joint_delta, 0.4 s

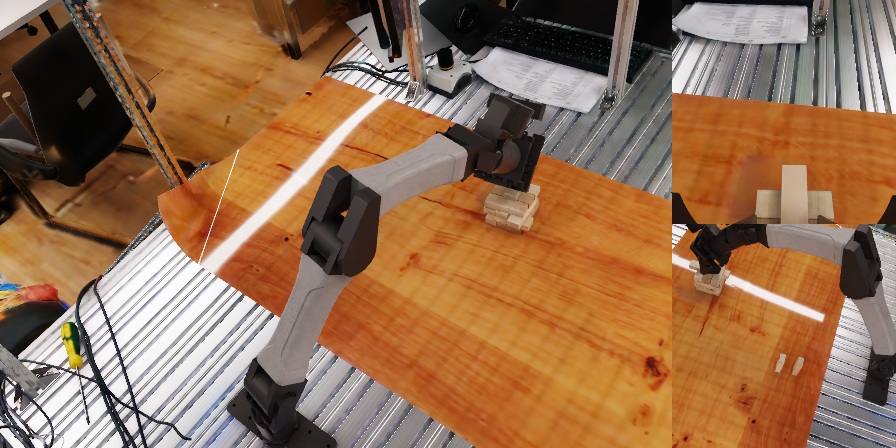R joints -11 133 117 -29 -13 -12, 588 -84 88, 71 10 -69, 12 -99 -2, 51. Camera -165 -516 1002, 41 53 -74, 63 -76 -19

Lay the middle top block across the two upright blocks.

R502515508505516501501
